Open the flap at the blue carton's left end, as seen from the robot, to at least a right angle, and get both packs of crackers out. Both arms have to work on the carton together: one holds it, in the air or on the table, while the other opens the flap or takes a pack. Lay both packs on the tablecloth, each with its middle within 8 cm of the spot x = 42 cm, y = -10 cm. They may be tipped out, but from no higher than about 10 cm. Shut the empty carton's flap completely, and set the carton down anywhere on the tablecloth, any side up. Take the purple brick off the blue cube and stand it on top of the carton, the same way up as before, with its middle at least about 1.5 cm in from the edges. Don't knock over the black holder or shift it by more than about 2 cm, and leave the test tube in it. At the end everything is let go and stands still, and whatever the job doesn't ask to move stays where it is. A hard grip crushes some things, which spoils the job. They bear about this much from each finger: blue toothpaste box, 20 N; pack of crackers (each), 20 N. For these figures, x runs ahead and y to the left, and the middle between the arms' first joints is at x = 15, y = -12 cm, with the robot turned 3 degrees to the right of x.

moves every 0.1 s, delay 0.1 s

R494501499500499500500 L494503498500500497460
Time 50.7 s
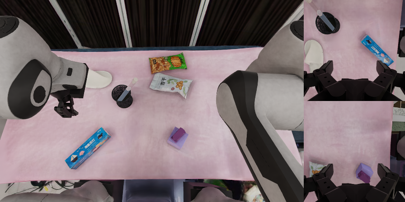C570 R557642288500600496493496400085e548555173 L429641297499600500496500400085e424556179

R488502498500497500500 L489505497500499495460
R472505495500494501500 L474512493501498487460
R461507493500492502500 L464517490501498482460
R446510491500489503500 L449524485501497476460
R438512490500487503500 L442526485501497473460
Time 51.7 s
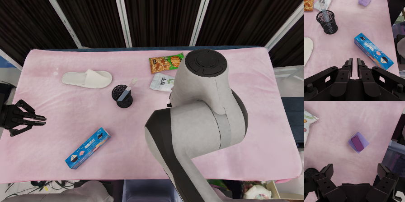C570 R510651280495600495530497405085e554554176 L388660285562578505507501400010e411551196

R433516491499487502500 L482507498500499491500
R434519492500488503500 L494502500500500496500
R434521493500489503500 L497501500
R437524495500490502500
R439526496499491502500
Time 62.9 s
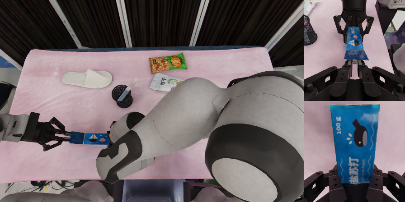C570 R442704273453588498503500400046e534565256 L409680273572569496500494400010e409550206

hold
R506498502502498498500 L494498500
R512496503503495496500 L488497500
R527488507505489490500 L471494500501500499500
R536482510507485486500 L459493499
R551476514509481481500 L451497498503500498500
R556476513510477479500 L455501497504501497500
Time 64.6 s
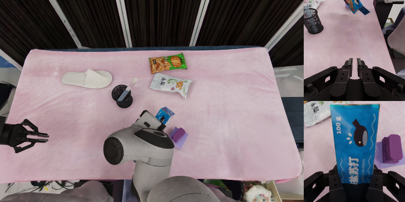C570 R495690283534586538575499434046e527551199 L384678272574567499499500400010e408550227

R500498506504500498500
R505493509
R510487514e508498497
R512486516e508498497
R516489521
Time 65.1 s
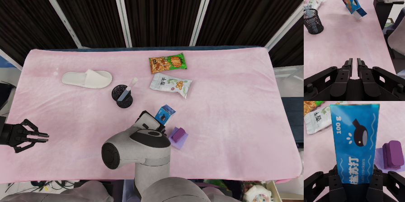C570 R498688287537583542575500434046e525552198 L384678272574567499499500400010e408550227

R519494523
R520498526
R519498527
R505499525
R491499524
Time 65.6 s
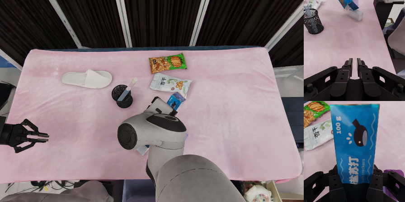C570 R509685300537583542575500434046e527551205 L384678272574567499499500400010e408550227

R476499523
R476500519
R480499513
R482500498
R476501486
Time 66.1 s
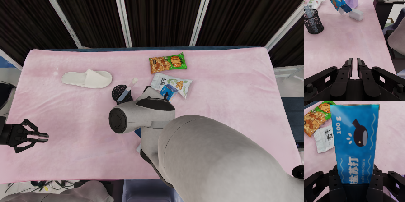C570 R500685308536583542575500434046e530551219 L384678272574567499499500400010e408550227

R477500483
R485498489
R499497500
R505496508
R514493518e507499505
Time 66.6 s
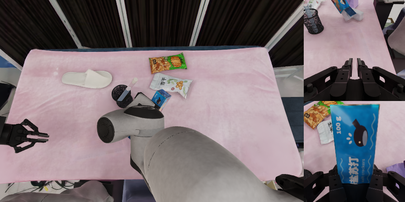C570 R495685304537583542575500434046e529551217 L384678272574567499499500400010e408550227

R517491523
R515488517498500501500
R507487508497500502500
R507480505495499504500e494499472
R507478505496499504500
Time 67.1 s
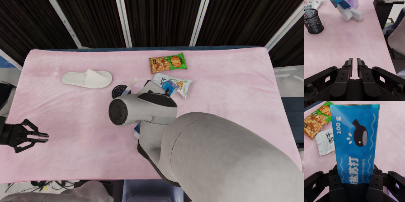C570 R502679311535586538575499434046e532550216 L384678272574567499499500400010e408550227

R506480503497500505500
R500494497497500503500
R499497499
hold
R498499500
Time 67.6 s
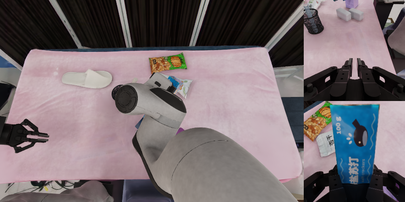C570 R504675312531588535575500434046e530550208 L384678272574567499499500400010e408550227

R498499501
R498499501
R499499500
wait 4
R497500498499502502500
R494501497498504504500
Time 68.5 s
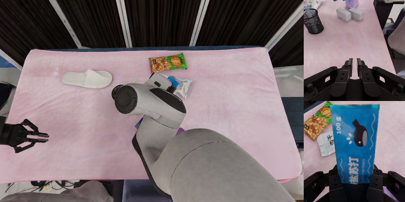C570 R503675312531588535575500434046e530550208 L384678272574567499499500400010e408550227

R488502493496509508500
R483503490493513512500
R476504485490518517500
R472505482489521520500
R469506480488522522500
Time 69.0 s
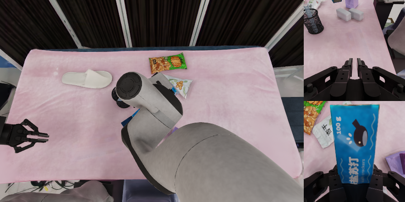C570 R495676306517597519555507417046e533549211 L384678272574567499499500400010e408550227

R469506480488522522500
R463508479489521521500
R458511477491520518500
R449517474493516512500
R446520473495513507500
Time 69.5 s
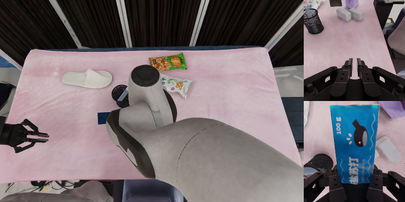C570 R476681295485599500517503401046e535550217 L384678272574567499499500400010e408550227

R442523474498509502500
R445524477500505498500
R447525478500503495500
R449524481500503495500
R461528490501502497500 L506501501
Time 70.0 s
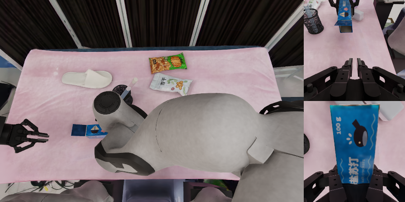C570 R444694280485599498504499400046e532557240 L384678272574567499499500400010e408550224

R472533496501501500500 L512502503500500502500
R486536502501501502500 L527504507500500505500
R490533503e479519517 L537505509499500507500
R496522502 L542505509500501508500
R497515501 L538506508500501508500
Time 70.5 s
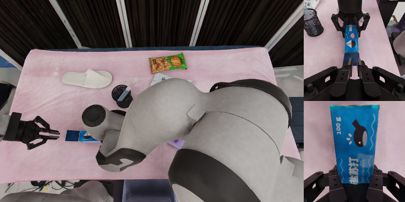C570 R436708278484599499503500400046e522566252 L396680276569572499499500400010e408549213

R500508502 L523509506500500506500
R501504502 L510514503499500503500
L493523501
L486530502
L486535502
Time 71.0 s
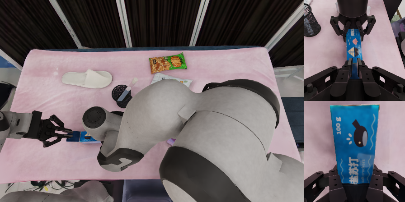C570 R436711279484599500503500400046e520568252 L404687278564576499499499400010e410550213

L492535502
L500533502
L503532501
L509523501
L511516501
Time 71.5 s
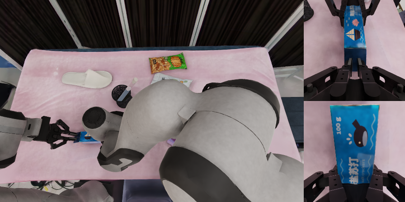C570 R436711278484599500503500400046e520568252 L403705278564577498498499400010e415554244

L511508501
L511506500
R499503500500500499500 L506508499
R498506500500500497500 L503512499
R496504500 L502510499
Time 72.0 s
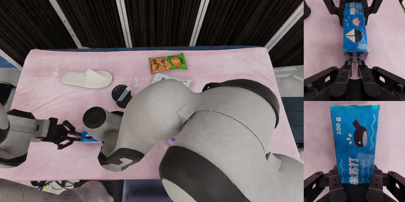C570 R437712278486599500503500400046e520568253 L406709278564577499499499400010e417556249

R496501501 L502504500
R498501500 L503499501
R498501500 L503499500
R498501500 L503499500
R498501500 L503499500
R498501500 L503499500
R498501500 L503499500
R498501500500500501518 L497498500
R498501500500500501518 L492496500
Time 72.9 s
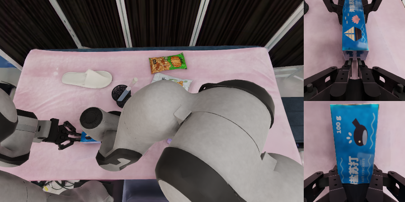C570 R436712279487599500503500400048e519569253 L406710278564577498499499400010e417557251

R499501499499500500515 L476490500500501500540
R502501500499500499506 L463484500500500501540
R501494500 L461467504500500500540
R501489499 L465455506500500500540
R502475499 L468447509500500500540
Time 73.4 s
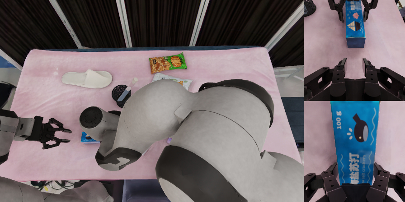C570 R436711279487599499503500400064e521567251 L391697280564576499498500400040e413554243

R503464499 L469447507499500500540
R516458499500497500500 L472455506499501500536
R528460498500495500500 L476461506499501501527
R543460497499493500500 L484476503499500501519
R547457497499491500500 L489484501499500501510
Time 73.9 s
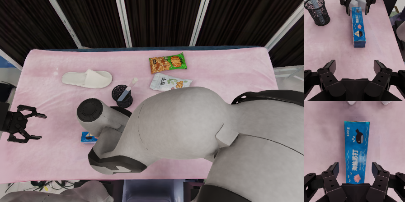C570 R445691279486599499510501400064e530557237 L379675284564577499498500400084e409550226

R532472497499494500500 L494495499
R532482496499493500500 L497499499
R523493496498493501500
R545484501500491501500 L498501500
R554486496500486500500 L497500500
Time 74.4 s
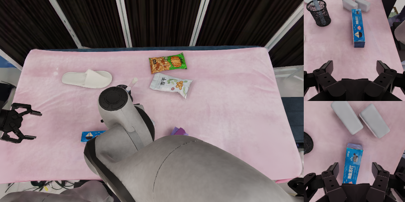C570 R461681279487599497522500402064e534550213 L378673284564576498498500400085e409550224

R568490496499484501500 L497500500
R569497498499483501500 L498501500
R567499499499483502500
R565497498500484501500
R564496496500484501500
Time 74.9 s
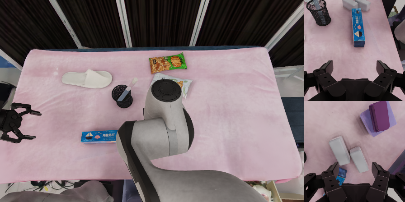C570 R498677279487599492553500415064e538550191 L378674284564577498498499400085e409550224

R554498497499486501500
R545498499499489501500
R529498500500492500500
R519499498500495500500
R507500498
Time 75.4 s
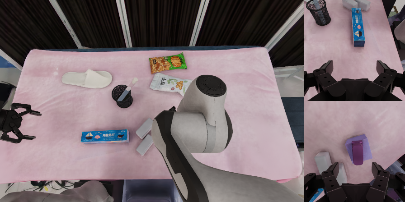C570 R518676278488599490567500426064e542551185 L378674284564577498498499400085e409550224

R503500499
hold
hold
R500506499500499500491
R500512499500498500491
R500525499500497500494
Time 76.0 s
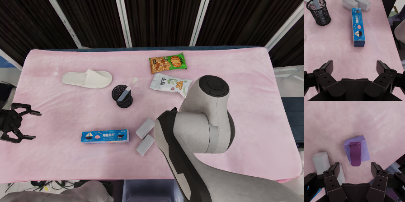C570 R519678278489599490569500427055e542551188 L378674284564577498498499400085e409550224

R499533499500496500500
R499532500
R498525500
R498516500
R498514499
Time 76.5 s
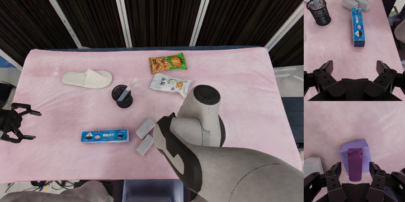C570 R518691278489599489571500430055e542548201 L378674284564577498498499400085e409550224

R499508499500500500460
R499503500500500500460
R499499500500500500460
R500500499500500500468
R500500498500500500478
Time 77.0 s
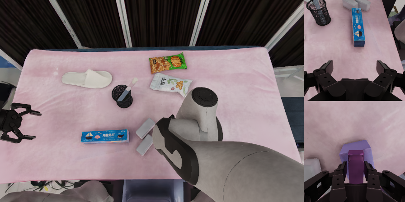C570 R518694278489599489571500430028e542548205 L378674284564577498498499400085e409550224

R500500499500500500482
R500500500500500500482
R500500500500500500482
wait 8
R500494500
R500488500
R491480500
R482478500
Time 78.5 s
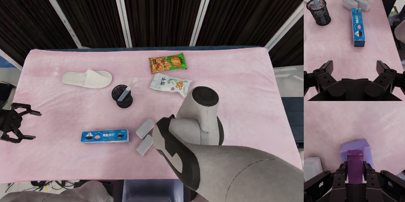C570 R517689278489599489571500430028e542548202 L378674284564577498498499400085e409550224

R462486500
R450495500
R436501500
R432500502
R429499502
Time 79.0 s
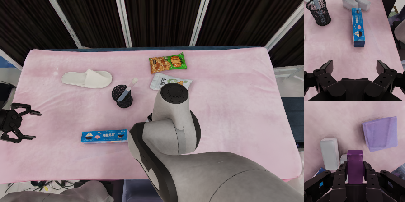C570 R494685277489599489571500430028e540549203 L378674284564577498498499400085e409550224

R430500503
R430502503
R430503503
R433504503
R436505503
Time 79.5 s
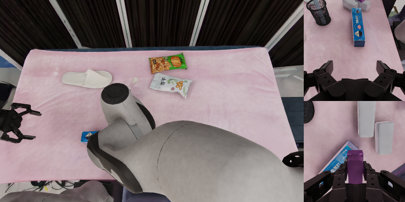C570 R457686277489599489571500430028e534551224 L378674284564577498498499400085e409550224

R449510504
R460515503
R477515503
R484511503
R494505502
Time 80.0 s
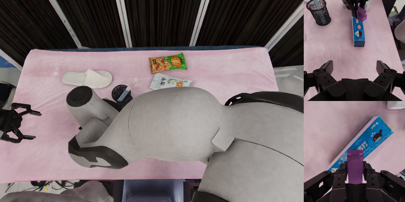C570 R435691278489599488571500430028e526559242 L378674284564577498498499400085e409550224

R498502502
hold
R501501501
hold
hold
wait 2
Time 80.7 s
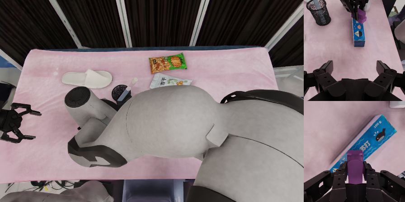C570 R435692278489599489571500430028e525560243 L378674284564577498498499400085e409550224

hold
R500505501
R500509501
R499514501
R499514501
R499511502
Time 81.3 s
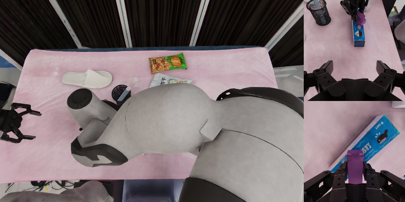C570 R435696278489599489571500430028e524562245 L378674284564577498498499400085e409550224

R499508501
R499503501500500500524
R499502500500500500524
R499502500500500501524
R499501500500500500516
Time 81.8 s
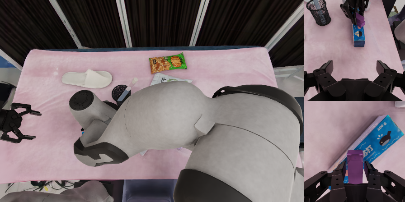C570 R435698279489599489571500430045e523563247 L378674284564577498498499400085e409550224

R500501500499500500507
hold
hold
hold
hold
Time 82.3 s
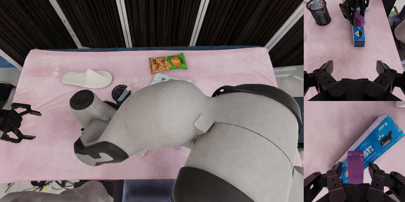C570 R435698279489599489571500430052e523563247 L378674284564577498498499400085e409550224

hold
hold
hold
R500494500
R500489500
R502475501
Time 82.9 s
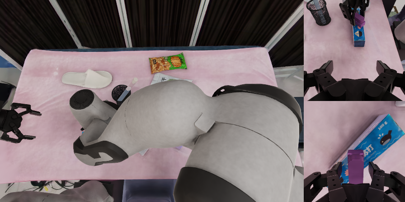C570 R434697279489599488571500430052e524562246 L378674284564577498498499400085e409550224

R504466500
R516461501
R528462502
R534468504
R531471504
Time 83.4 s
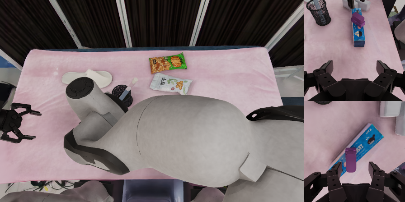C570 R442680280489599489571500430052e531554234 L378674284564577498498499400085e409550224

R519482501
R513489501
R505497500
R502499501
hold
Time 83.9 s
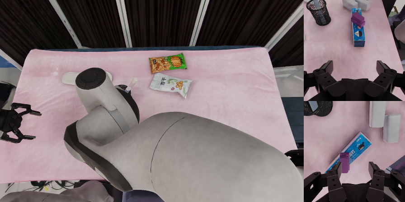C570 R450673281489599488571500430052e534551222 L378674284564577498498499400085e409550224

hold
hold
hold
hold
hold
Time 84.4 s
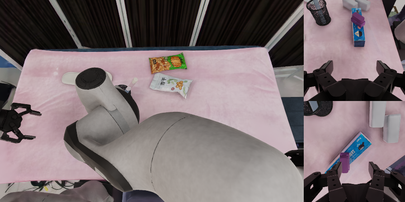C570 R449673281489599488571500430052e534551222 L378674284564577498498499400085e409550224

hold
hold
hold
hold
hold
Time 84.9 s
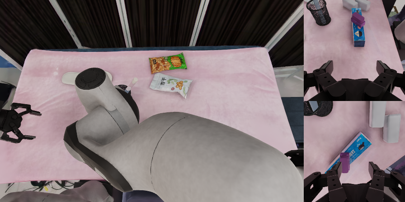C570 R449673281489599488571500430052e534551222 L378674284564577498498499400085e409550224

hold
hold
hold
hold
hold
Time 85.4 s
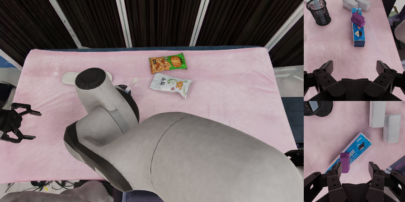C570 R449673281489599488571500430052e534551222 L378674284564577498498499400085e409550224

done
